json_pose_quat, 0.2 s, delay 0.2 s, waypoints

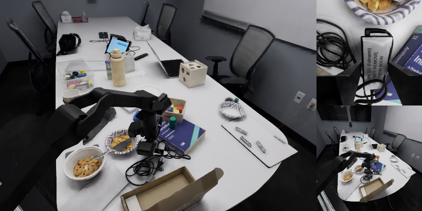R 519 -39 66, 12 -1 -99, 92 38 11, 43. Camera 106 -337 637, 68 45 -58, 57 -82 3
{"arm": {"position": [0.519, -0.039, 0.066], "rotation": [0.051, 0.556, 0.829, 0.029], "gripper": 0.043}}

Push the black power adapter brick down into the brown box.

{"arm": {"position": [0.518, -0.040, 0.082], "rotation": [0.059, 0.560, 0.826, 0.031], "gripper": 0.000}}
